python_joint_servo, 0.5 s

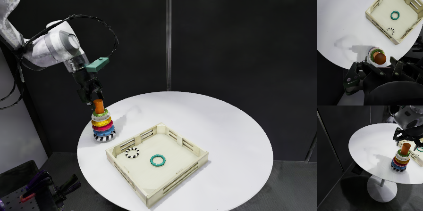R joints -6 11 34 -132 -35 139 -73, 492 208 177, 19 -23 -96, -78 -62 0, 84. Camera 191 -506 568, 60 64 -49, 72 -69 -2
arm.servo_j([-0.108, 0.186, 0.596, -2.300, -0.613, 2.426, -1.272])
arm.gripper.move(0.084)

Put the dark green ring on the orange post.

arm.servo_j([-0.191, 0.215, 0.514, -2.305, -0.609, 2.471, -1.307])
